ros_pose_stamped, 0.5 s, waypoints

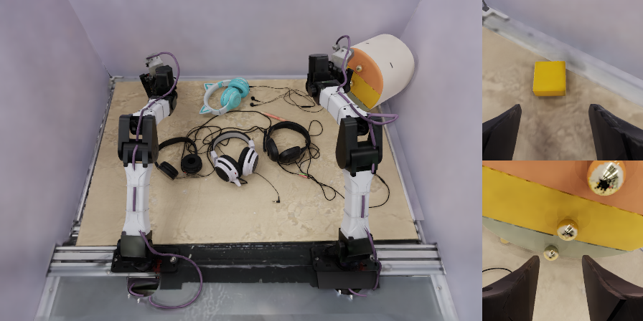R 582 -362 149, 55 -77 -33, -74 -63 24, 42. L 680 352 55, 81 50 -31, 52 -85 -2, 66. Camera -161 15 954, 48 0 -88, -1 -100 0
right_pose: {position: {x: 0.5824, y: -0.3624, z: 0.1492}, orientation: {x: 0.766, y: -0.275, z: 0.478, w: 0.329}}
right_gripper: {position: 0.0420}
left_pose: {position: {x: 0.6799, y: 0.3516, z: 0.0549}, orientation: {x: -0.781, y: -0.213, z: -0.563, w: 0.165}}
left_gripper: {position: 0.0656}

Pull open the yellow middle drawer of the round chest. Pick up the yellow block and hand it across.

right_pose: {position: {x: 0.5926, y: -0.3849, z: 0.1495}, orientation: {x: 0.765, y: -0.274, z: 0.471, w: 0.343}}
right_gripper: {position: 0.0419}
left_pose: {position: {x: 0.7041, y: 0.3756, z: 0.0346}, orientation: {x: -0.785, y: -0.197, z: -0.567, w: 0.150}}
left_gripper: {position: 0.0658}
